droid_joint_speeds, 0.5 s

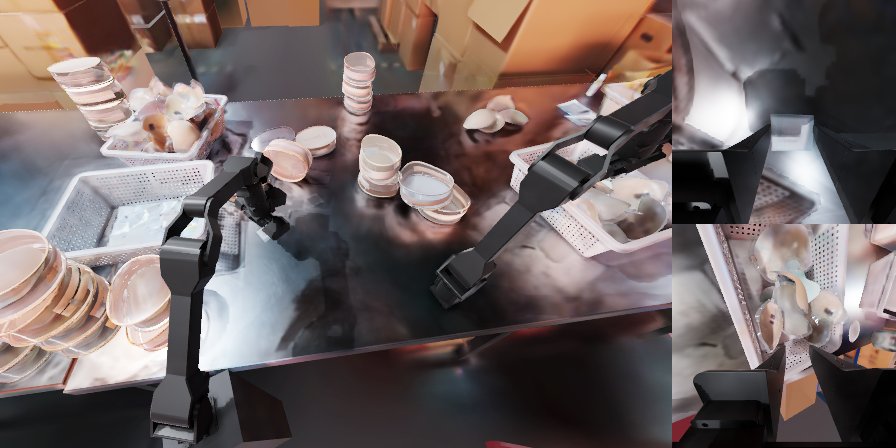R joints -86 106 111 -67 6 -71, 16 -757 234, -7 -48 -87, -27 -83 48, 27. L joints -33 139 119 -69 1 36, 398 50 12, 1 -3 -100, -93 -36 0, 45. Camera -135 72 667, 55 -26 -79, -43 -90 0

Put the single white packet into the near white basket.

[0.00, 0.00, 0.00, 0.00, 0.00, 0.00, 0.69, 0.00, -0.04, 0.20, -0.24, 0.00, 0.00, 0.52]
